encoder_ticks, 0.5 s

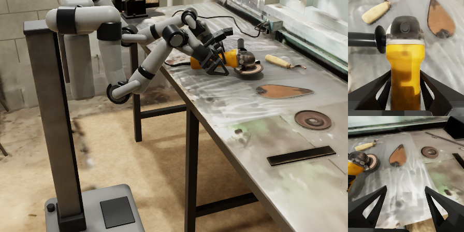R joints 1 12 27 -144 40 89 19, 524 -319 148, 80 -14 -59, -18 -98 0, 89. L joints -19 -21 -19 -90 -1 77 4, 639 -77 67, 58 -26 -77, -40 -92 1, 59. Torso joints 703. Base. Camera -73 -1602 786, 26 82 -52, 95 -30 0
2064,2186,2356,405,2501,3064,2265,89,1836,1809,1827,1026,2034,2924,2090,59,703,0,0,2048

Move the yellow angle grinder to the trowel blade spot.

2064,2186,2356,405,2501,3064,2265,89,1859,1804,1825,1031,1969,2912,2046,18,703,0,0,2048
